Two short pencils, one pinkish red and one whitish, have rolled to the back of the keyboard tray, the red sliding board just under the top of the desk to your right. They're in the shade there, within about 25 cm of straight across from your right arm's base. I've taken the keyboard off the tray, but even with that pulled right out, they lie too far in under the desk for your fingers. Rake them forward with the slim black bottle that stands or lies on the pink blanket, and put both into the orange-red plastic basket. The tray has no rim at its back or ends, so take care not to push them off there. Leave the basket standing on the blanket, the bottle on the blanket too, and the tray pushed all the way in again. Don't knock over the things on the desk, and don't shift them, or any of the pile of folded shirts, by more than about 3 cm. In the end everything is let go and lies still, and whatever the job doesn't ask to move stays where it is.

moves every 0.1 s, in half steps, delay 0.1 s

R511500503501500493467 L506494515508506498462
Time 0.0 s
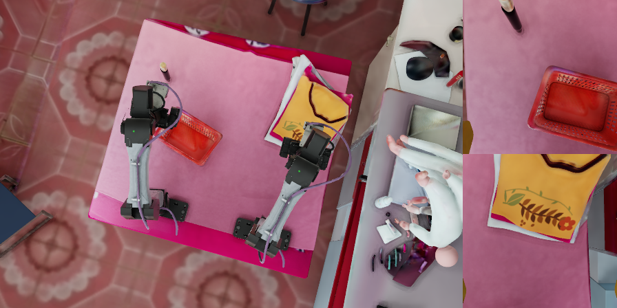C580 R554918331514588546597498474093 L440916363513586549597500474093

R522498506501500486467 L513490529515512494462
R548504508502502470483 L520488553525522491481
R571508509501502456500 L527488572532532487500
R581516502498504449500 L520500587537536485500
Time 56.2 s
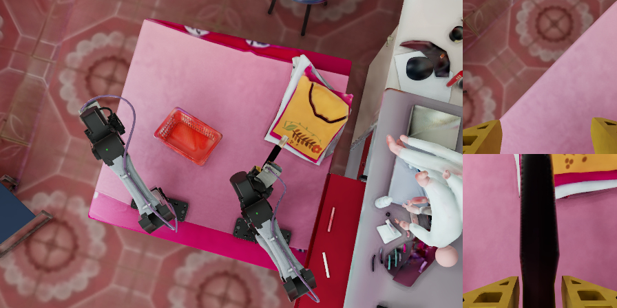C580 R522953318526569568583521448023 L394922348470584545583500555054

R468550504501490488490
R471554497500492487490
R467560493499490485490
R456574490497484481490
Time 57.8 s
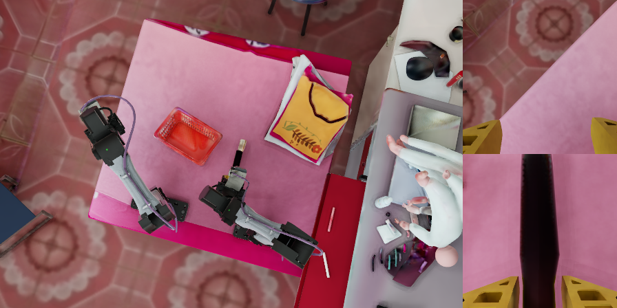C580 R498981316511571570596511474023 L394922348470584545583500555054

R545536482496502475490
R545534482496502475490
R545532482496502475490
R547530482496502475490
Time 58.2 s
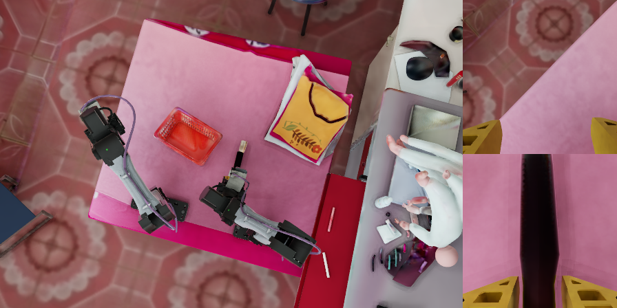C580 R499983315512572569596509474023 L394922348470584545583500555054

R547526482496502475490
R543522483497502477490
R542520484497500477490
R542520484497500477490
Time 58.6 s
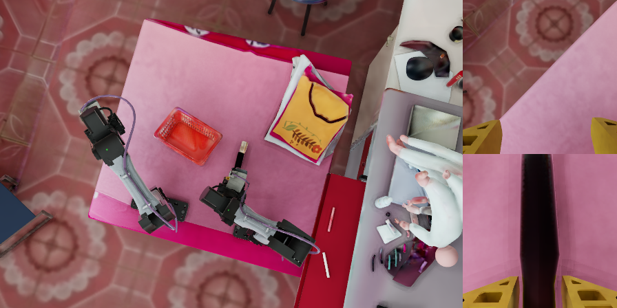C580 R500984315513572568596508473023 L394922348470584545583500555054

R542520484497500477490
R542520484497500477490
R537518485496500480490
R527510490498500483490
R517504493499500489490
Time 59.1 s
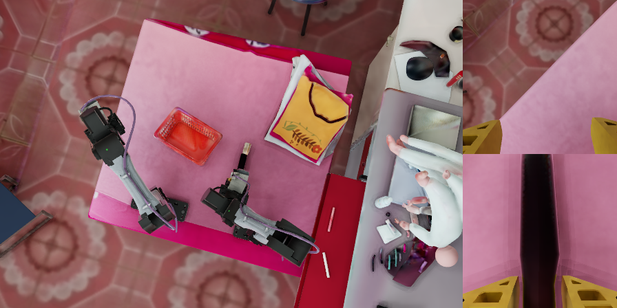C580 R503986314517571568596503473023 L394922348470584545583500555054

R513504495498500492490
R509502495
R505502497
hold
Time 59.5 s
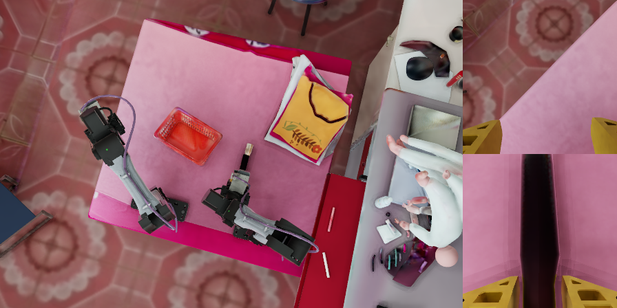C580 R505986313520571568596499473023 L394922348470584545583500555054

hold
hold
hold
R498500501501500502523
R498500501501500502523
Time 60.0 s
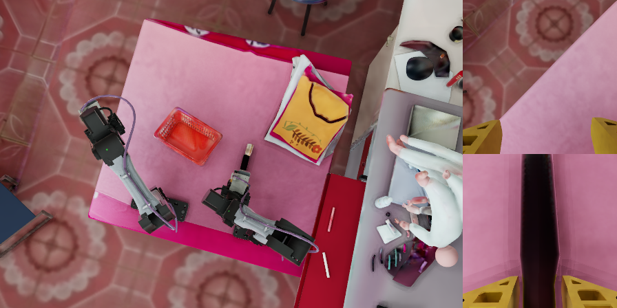C580 R505986313520571568596498473024 L394922348470584545583500555054

R498500501501500502520
hold
hold
hold
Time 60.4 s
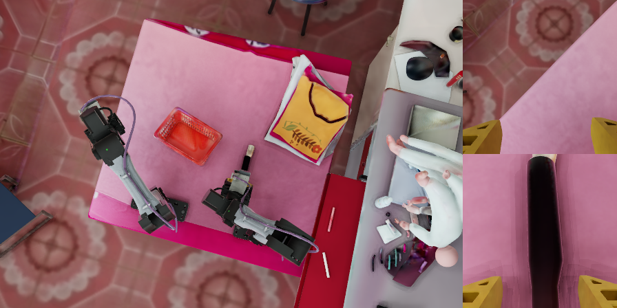C580 R505986313521570568596498473045 L394922348470584545583500555054

hold
R507500492496502497500
R517498486493502492500
R530480475490504485500
R537462467488506482500
R522436470480496484500
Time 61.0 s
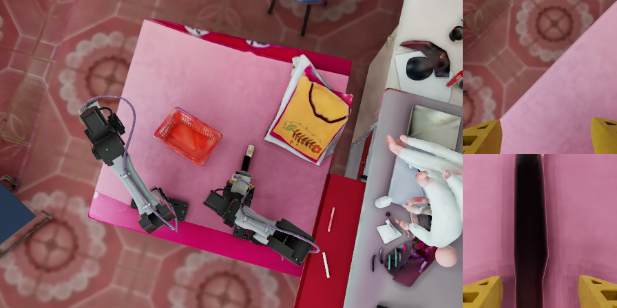C580 R508986311524571566596493473045 L394922348470584545583500555054

R507420476475488486500
R515422481464480488500
R528438480450474484500
R565446481441478484500
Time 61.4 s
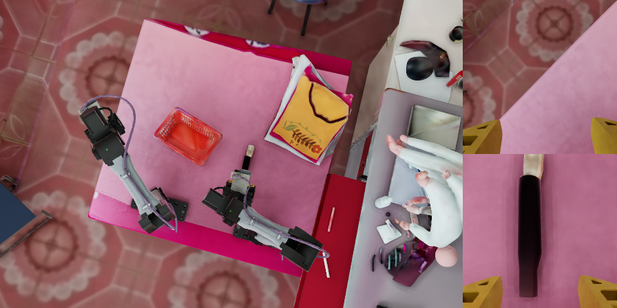C580 R508974310524575562597488477045 L394922348470584545583500555054

R582446479436480487500
R582450474440480494500
R568454470445476500500
R555460468450474504500
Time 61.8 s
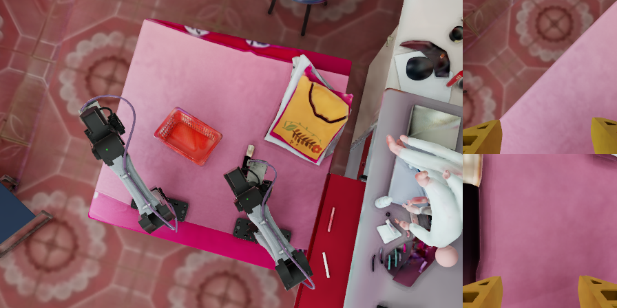C580 R524966310531586541594477476045 L394922348470584545583500555054

R553460467457476509500
R552458470463478511500
R552458470466480514500
R525470480474478514500
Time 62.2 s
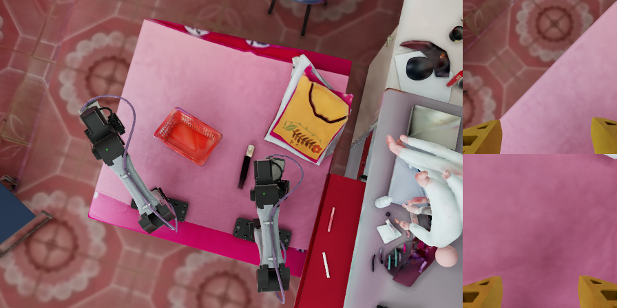C580 R538959306531592524594473480045 L394922348470584545583500555054

R525472480477478517500
R532470476478482519500
R551462472479488520500
R531468486487486518500
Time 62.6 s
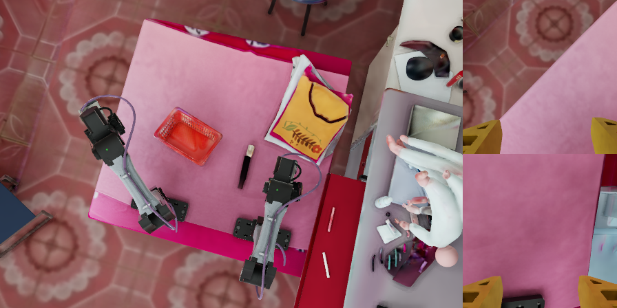C580 R547955301529595512595473484045 L394922348470584545583500555054

R527472483491482521500
R533474477490484524500
R549466469493488524500
R531472486495486521500
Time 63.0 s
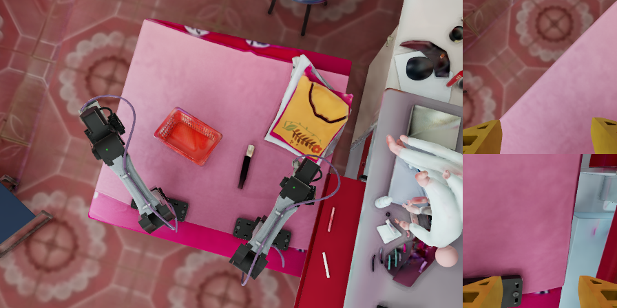C580 R557952296523597502596477484045 L394922348470584545583500555054

R527478483501482522500
R532478476502484524500
R549474464505490527500
R532478480505486522500
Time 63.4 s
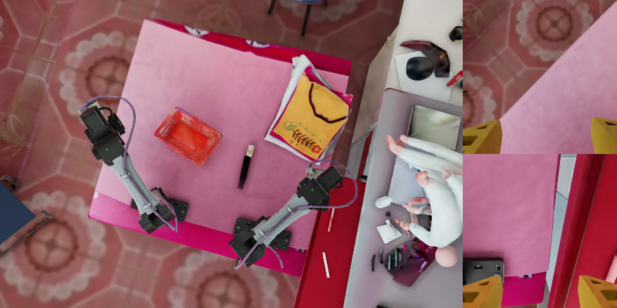C580 R566949289516599497597483485045 L394922348470584545583500555054

R525482484510488519500
R521484484512494518500
R528484480514500517500
R526486486513500516500
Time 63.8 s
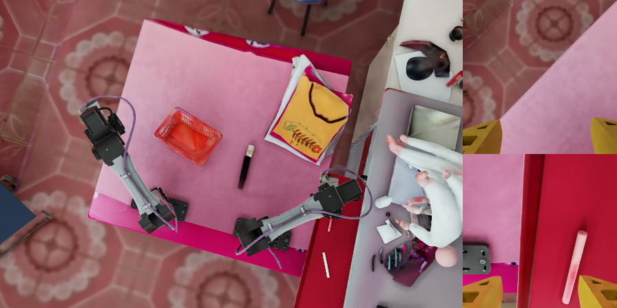C580 R573947283510599496598489484045 L394922348470584545583500555054

R516488496514498513500
R511488499513500511500
R505488502515502510500
R505490502514504509500
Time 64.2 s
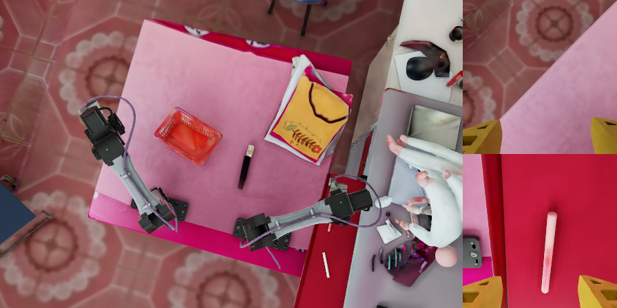C580 R578946279508600496598492481045 L394922348470584545583500555054

R505490504514504509500
R506490506514504509500
R506490506514504509500
R502492508514504509500
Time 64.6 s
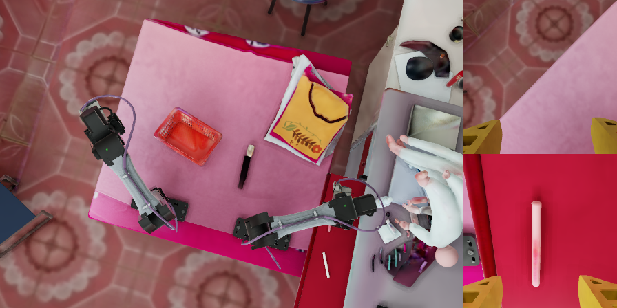C580 R580946276507600496597492478045 L394922348470584545583500555054

R499492512513502507500
R498492513513502507500
R497492515513500507500
R497492515513500507500
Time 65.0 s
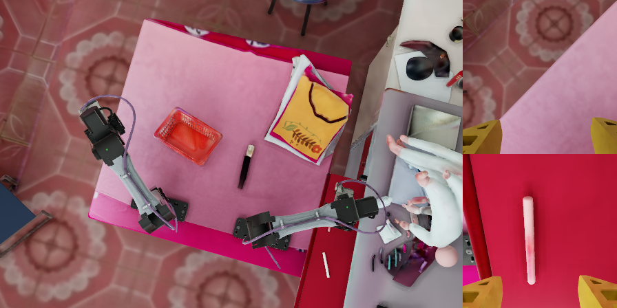C580 R580946275506600496597493476045 L394922348470584545583500555054

R495492516513500507500
R495492516513500507500
R495490516513500507500
R494494514513500507500
R495496512510500506500
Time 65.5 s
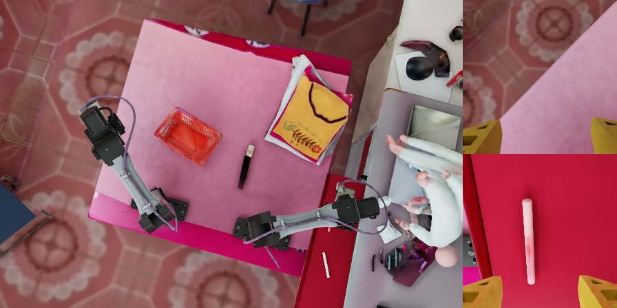C580 R581945276505600498597494475045 L394922348470584545583500555054

R495500507506500503500
R498500505
hold
hold
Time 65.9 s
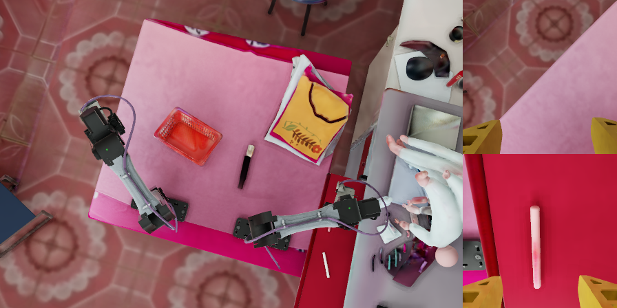C580 R580945277503600502597497475045 L394922348470584545583500555054

hold
hold
R504502498499500498481
R506504499498500496481
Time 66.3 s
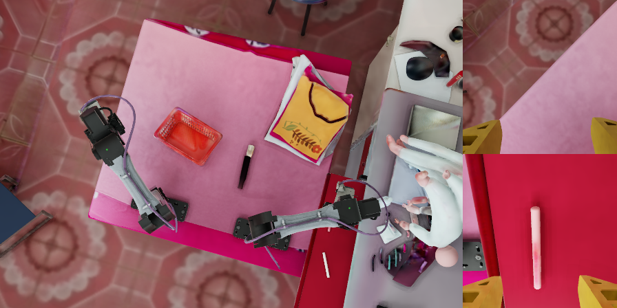C580 R580945277503600502597497475041 L394922348470584545583500555054

R511516499500500496490
R514530497
R512542496499502498500
R509544495
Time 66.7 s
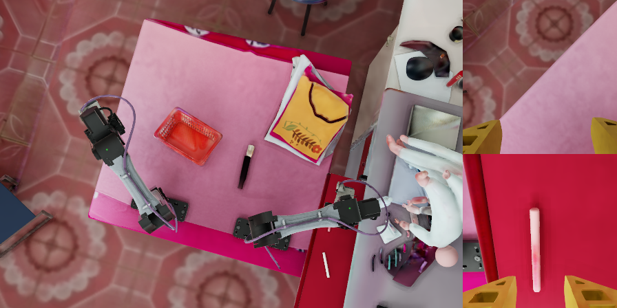C580 R580947277503600502597498475027 L394922348470584545583500555054

R509540495499502498500
R510530497
R508526498
R505524497498502496500
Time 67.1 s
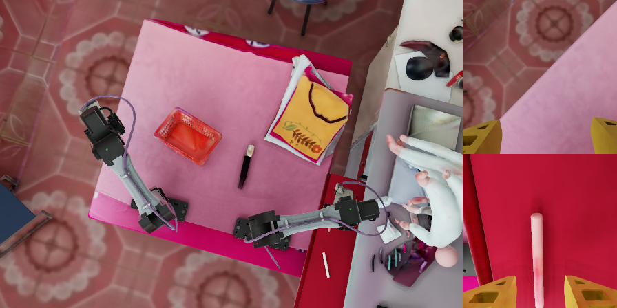C580 R580951277501600502597500474027 L394922348470584545583500555054

R503526496
R503522496499502498500
R500520496
R500518496499502498500
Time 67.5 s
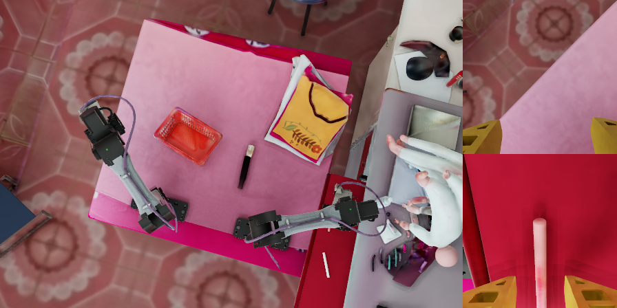C580 R579954277499600501597501474027 L394922348470584545583500555054

R500516496
R503512496
R504510498
R504510498
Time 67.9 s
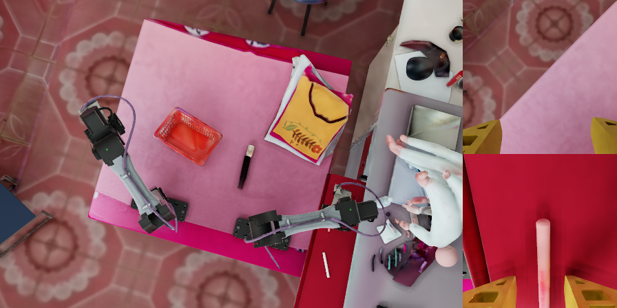C580 R579955276498600501597502474027 L394922348470584545583500555054

R504510498
R504506498
R504506498
R504506498
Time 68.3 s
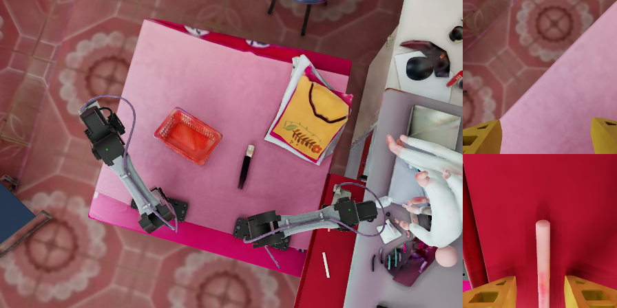C580 R579955276500600501597501474027 L394922348470584545583500555054

R504506498
R504506498
R501506497
R499506498
R499506498
R501506497
R501506497
R499506498499500503495
R501506497499500503495
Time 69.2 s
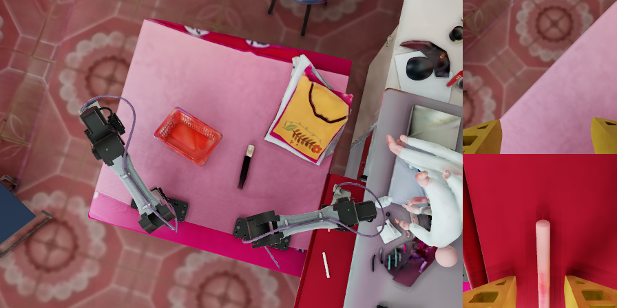C580 R579955276500600501597500474026 L394922348470584545583500555054

R499506498497500504492
R499506498497500504492
R499506498499500503492
R499506498499500503493
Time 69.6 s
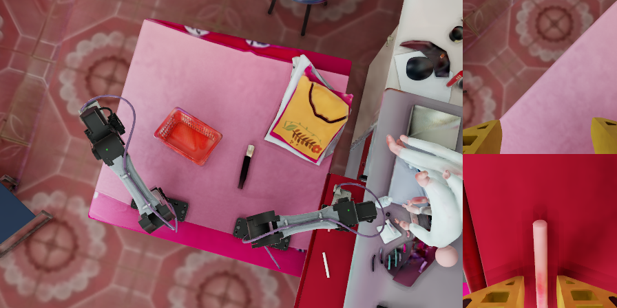C580 R579955276501600502597500474015 L394922348470584545583500555054

R499506498497500504494
R499506498497500504495
R501506497497500504495
R502506499499500503495
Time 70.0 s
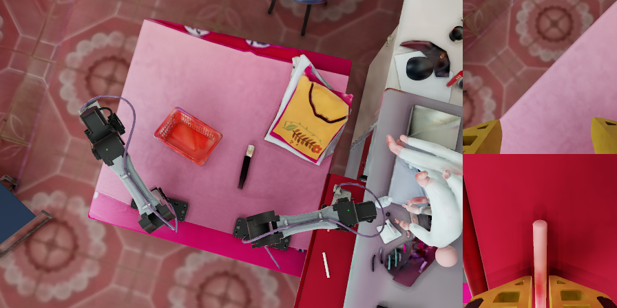C580 R579955276501600502597500474006 L394922348470584545583500555054

R502506499497500504495
R501506497497500504495
R501506497497500504506
R496502497
R490498499497500506500
R485482497498500508500
R479466495498500508500
R486448496499500503500
R495430498500500496500
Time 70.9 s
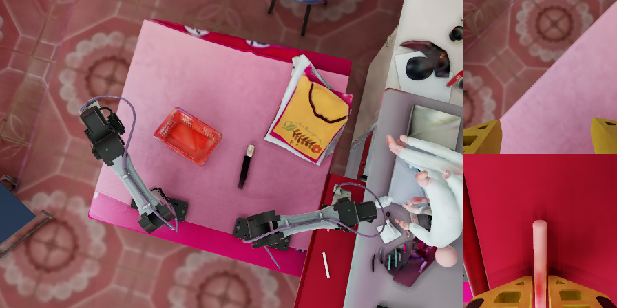C580 R579955276500600502597501474006 L394922348470584545583500555054

R502432499500500491500
R500444500501500493500
R492462498
R489468497
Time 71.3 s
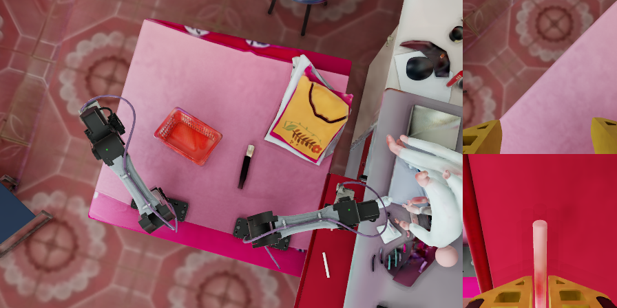C580 R581949277504600502596497474006 L394922348470584545583500555054

R489472497
R489472497
R492472498
R492472498
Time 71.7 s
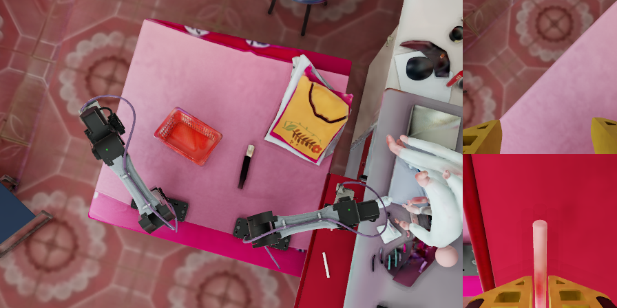C580 R580948277504600502596497474006 L394922348470584545583500555054

R492478498
R492488498
R492494498
R497494499
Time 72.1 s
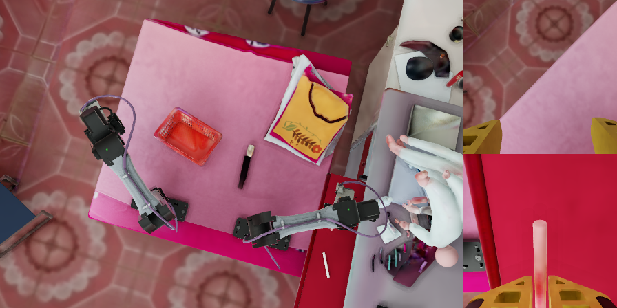C580 R579946276503600502596498474006 L394922348470584545583500555054

R500496500
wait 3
R499498503
R497498506
R489498522
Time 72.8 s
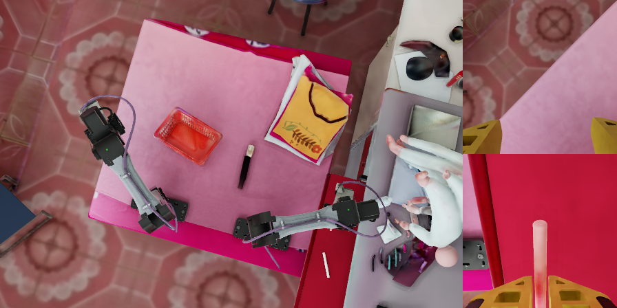C580 R579945276503600502596498474006 L394922348470584545583500555054

R481500536502498499500
R467502557503494501500
R456506569504490503500
R455510560505492504500
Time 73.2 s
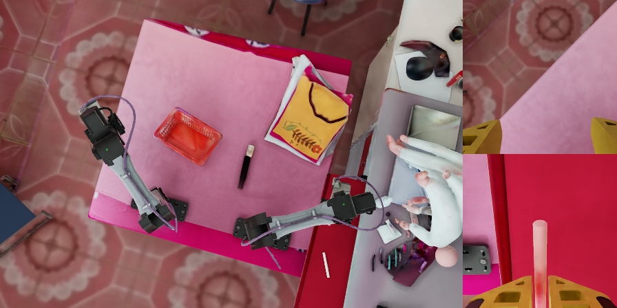C580 R577944282506600503597495478006 L394922348470584545583500555054

R447516558502492508500
R442518561503488510500
R434518572504484512500
R450516550504490512500
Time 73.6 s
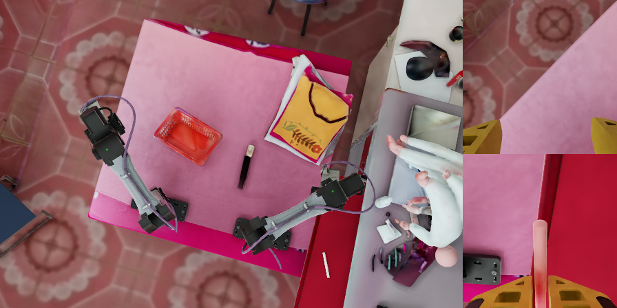C580 R570944292506600505599495489006 L394922348470584545583500556054

R447516549502490512500
R438518554501488515500
R426520565501482515500
R438520549501488515500
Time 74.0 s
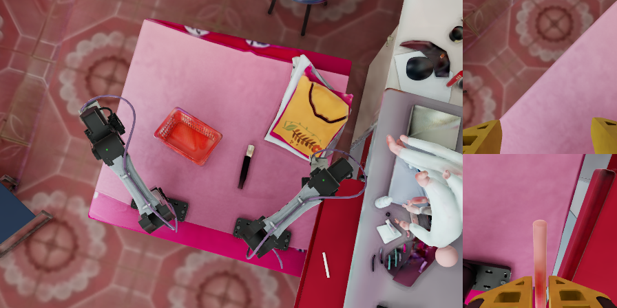C580 R563944301504600507600496500006 L394922348470584545583500556054

R439520547500488516500
R432522550498486517500
R421522561496480518500
R438522549495488516500
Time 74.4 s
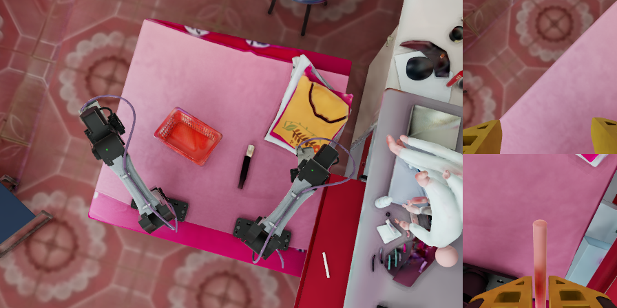C580 R554944309500600508599499512006 L394922348470584545583500556054

R440522548492488515500
R434516551494486514500
R421514561496480514500
R440510548497488511500
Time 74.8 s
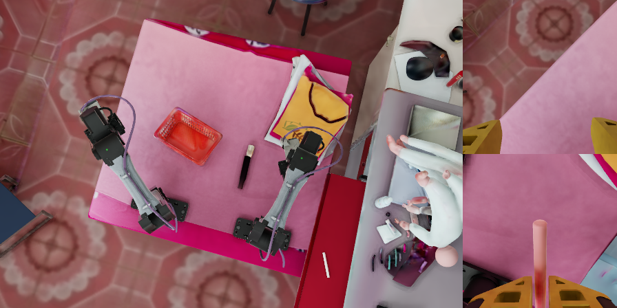C580 R544946316495600505597504524006 L394922348470584545583500556054

R437510548497488511500
R432510550496488509500
R418512558496482509500
R434512547496488509500
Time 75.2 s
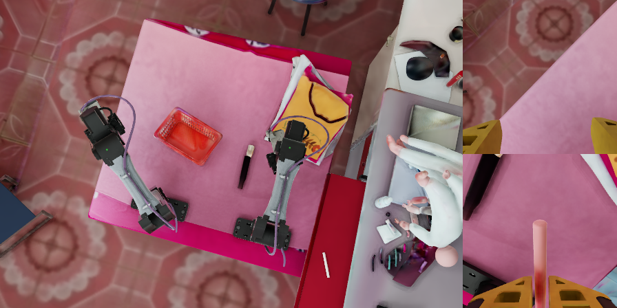C580 R535946323493600503594506535006 L394922348470584545583500556054

R435512544498488508500
R428512548499486507500
R413514554498480505500
R430514547498486505500
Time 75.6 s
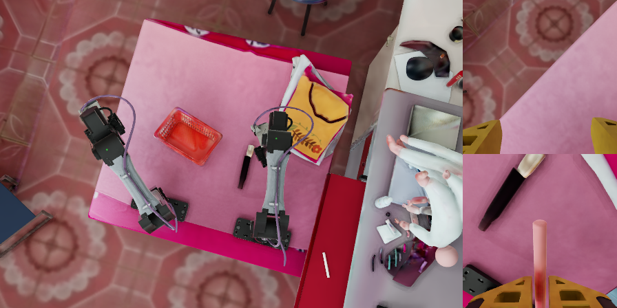C580 R525946328492600501589507545006 L394922348470584545583500556054

R430516547500488504500
R424516548500488504500
R409518554502482504500
R426520544502488504500
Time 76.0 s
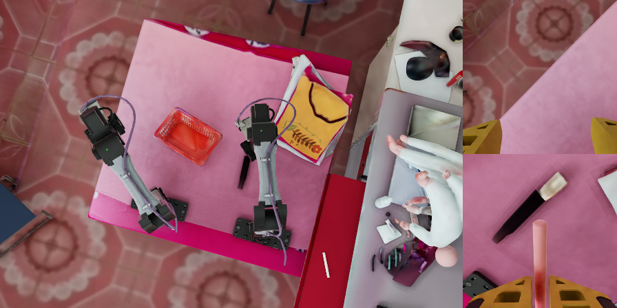C580 R514947333492600499584507554006 L394922348470584545583500556054

R428522543502488504500
R424522544504488503500
R407522550504482503500
R428522539504488503500
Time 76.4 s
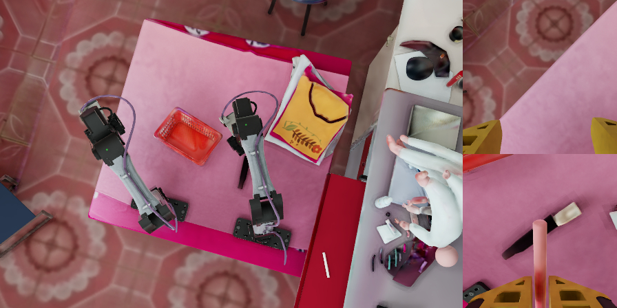C580 R503948338492600499578507562006 L394922348470584545583500556054

R430526538504490503500
R424528536504488500500
R417530540504486500500
R405536540506484499500
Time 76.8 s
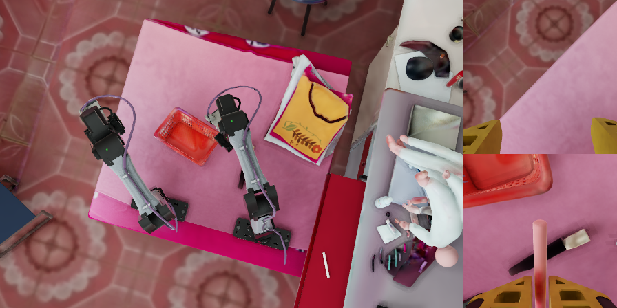C580 R493949341492600500572506569006 L394922348470584545583500556054

R410538539506484499500
R426534535506488499500
R424538536508488498500
R421542536508488498500
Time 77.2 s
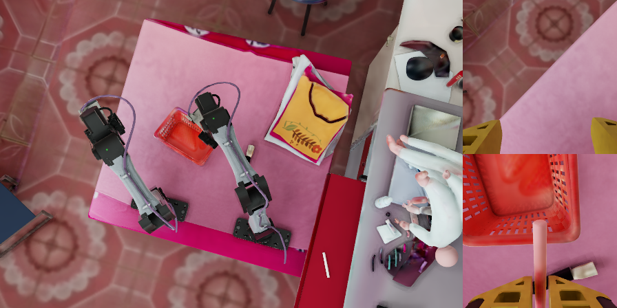C580 R481952344491600500565505576006 L394922348470584545583500556054

R413548538510486497500
R412554539511486499500
R421560538512490501500
R429564541513494502500
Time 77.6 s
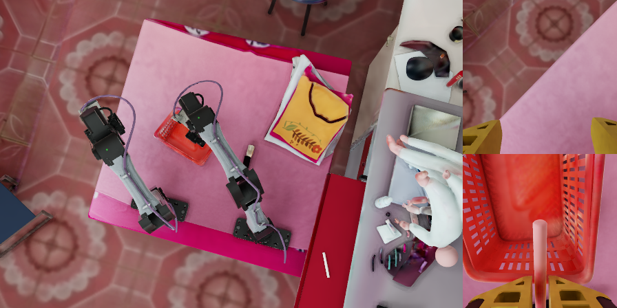C580 R470956347492600502557503582006 L394922348470584545583500556054

R439572539513496502500
R447582536511498503500
R460598526508500502500
R471612518
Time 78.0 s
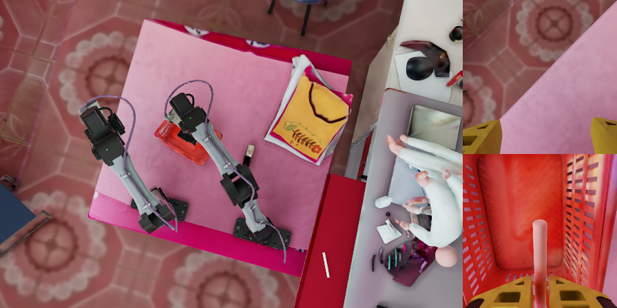C580 R463962351490599507555500584006 L394922348470584545583500556054

R478592514
R481584510502500499500
R482576509502500499500
R488580502
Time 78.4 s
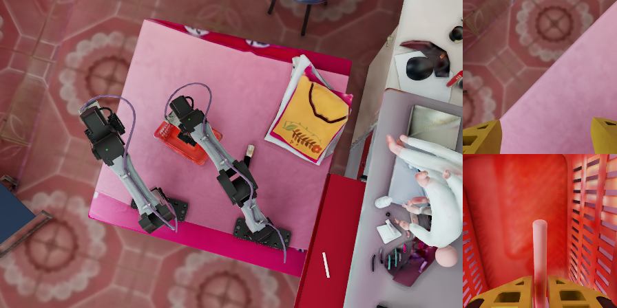C580 R462972352490599507555500584006 L394922348470584545583500556054

R488570499
R489566497497500495500
R489562497497500495500
R493562495496500493500
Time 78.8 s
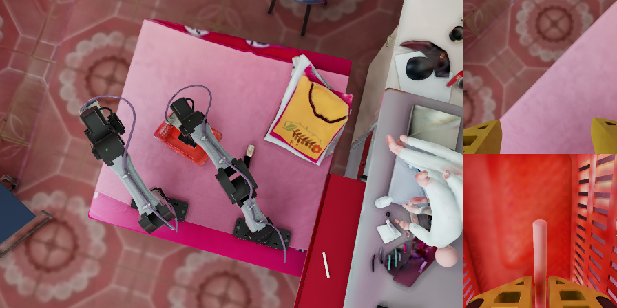C580 R462976352490599507555500584006 L394922348470584545583500556054

R495564491494500494500
R495560491494500494500
R496558488494500494500
R498558488494500494500
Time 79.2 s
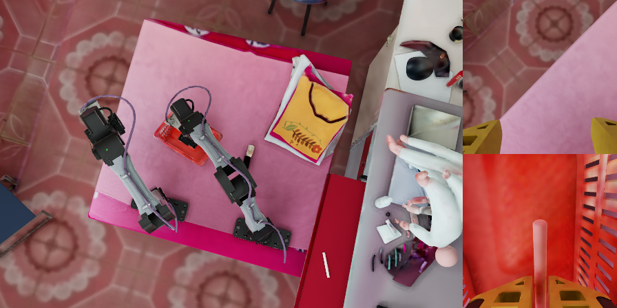C580 R462979351491599506555500584006 L394922348470584545583500556054

R498558488494500494500
R496552488494500494500
R493548492497500495500
R493544492497500495500
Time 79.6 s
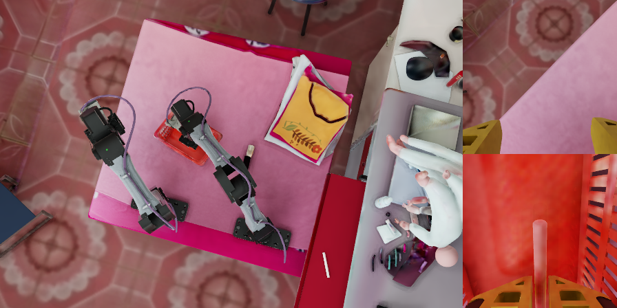C580 R463981350492600505555500584006 L394922348470584545583500556054

R493544492497500495500
R493544492497500495500
R493544492497500495500
R496538493
